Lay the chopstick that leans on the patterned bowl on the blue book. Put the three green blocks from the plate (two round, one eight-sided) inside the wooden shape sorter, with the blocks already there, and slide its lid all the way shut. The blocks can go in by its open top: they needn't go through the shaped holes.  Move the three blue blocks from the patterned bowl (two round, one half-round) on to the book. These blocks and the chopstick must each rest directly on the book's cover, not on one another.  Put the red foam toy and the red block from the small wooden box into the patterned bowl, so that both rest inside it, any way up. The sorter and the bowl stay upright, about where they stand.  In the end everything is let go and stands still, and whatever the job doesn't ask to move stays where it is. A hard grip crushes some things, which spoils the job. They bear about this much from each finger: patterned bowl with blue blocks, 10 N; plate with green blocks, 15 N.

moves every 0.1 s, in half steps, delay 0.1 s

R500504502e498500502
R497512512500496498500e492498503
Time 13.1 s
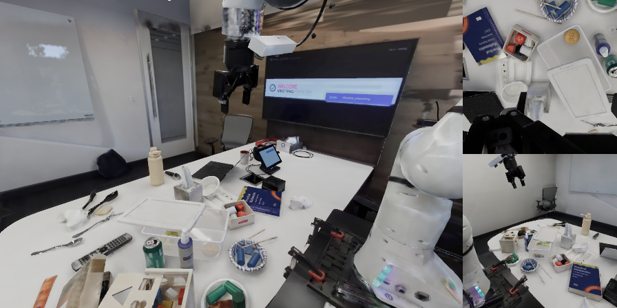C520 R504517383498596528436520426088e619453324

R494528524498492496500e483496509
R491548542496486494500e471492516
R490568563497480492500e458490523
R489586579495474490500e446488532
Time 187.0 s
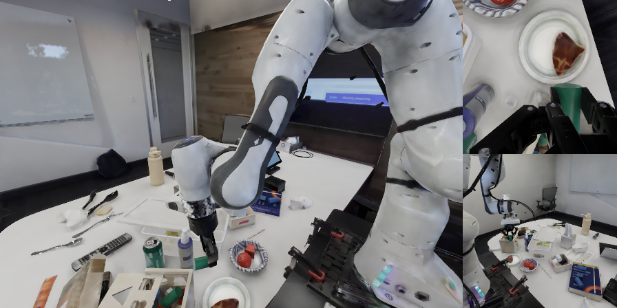C520 R490617348515599499534494406028e560466357

R451494427482536493490
R447502424482534493490
R441512422482530493490
R443518426484524493490
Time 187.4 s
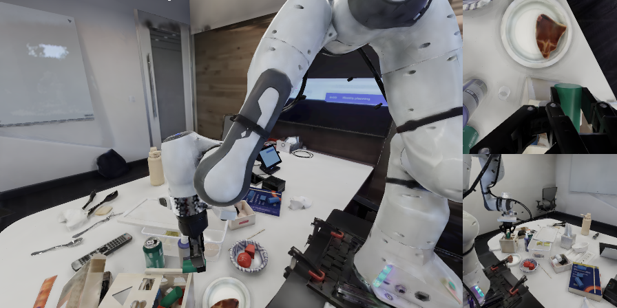C520 R483614342514599492518490402028e559467356

R448522432484520495490
R454520439486516495490
R459518447486514495490
R467514456488510495490
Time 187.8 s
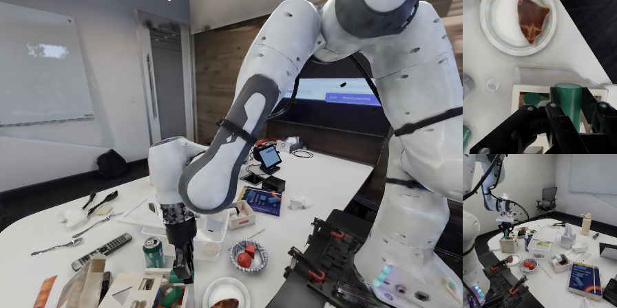C520 R477617336513598488509487401028e554471356

R473512458488510497490
R477510458488508497490
R477510458490508497490
R475510458490508497490
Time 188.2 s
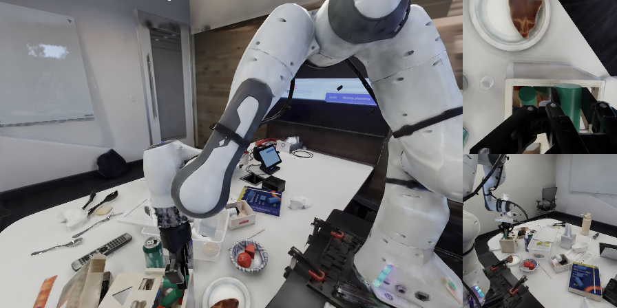C520 R475618334513598486505486401028e552473356

R475512458490508497490
R477512460490506497490
R480510465490506497490
R484508469490504497490
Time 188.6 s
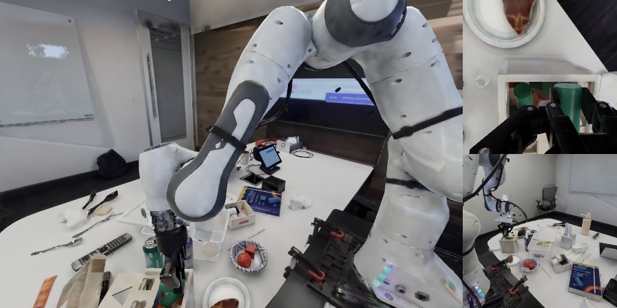C520 R473619332512598485503485401028e550474356

R486506471490504497490
R488504473490502497490
R490504473490502497490
R490504473492502497490
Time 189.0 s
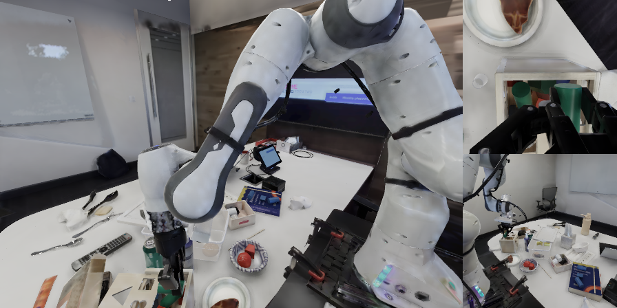C520 R472619331512598484501484401028e549475356

R491504477492500497490
R495502484494498500490
R499500492
hold
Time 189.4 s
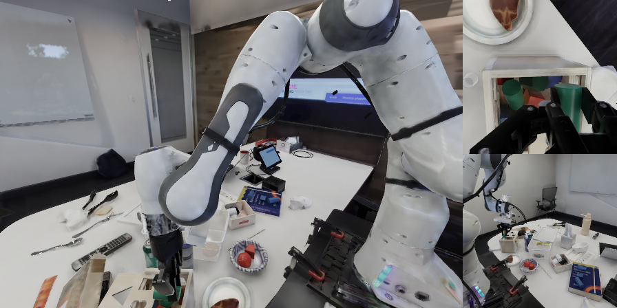C520 R471620328512597481500481402028e549476356

R504496502
R504496502
R504496502
R504496502
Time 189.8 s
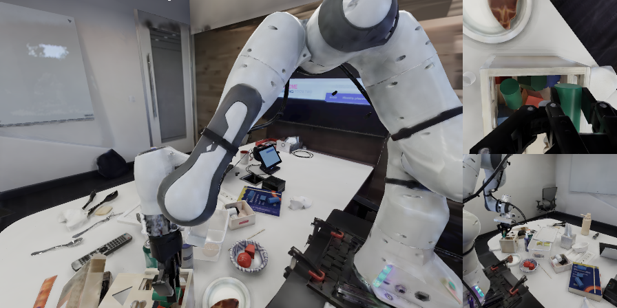C520 R471620328513597481501480402028e548477356

R504496502
R504496502
R502498502
R502498502
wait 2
R494502498494500502490
R486506497488500503490
